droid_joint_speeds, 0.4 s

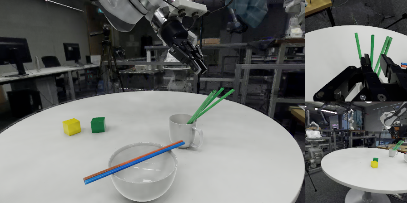R joints -23 31 10 -87 -50 104 -65, 605 -342 260, -24 -65 -72, -94 35 0, 24. Camera 76 -451 317, 86 43 -28, 44 -90 -2

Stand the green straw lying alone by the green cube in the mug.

done
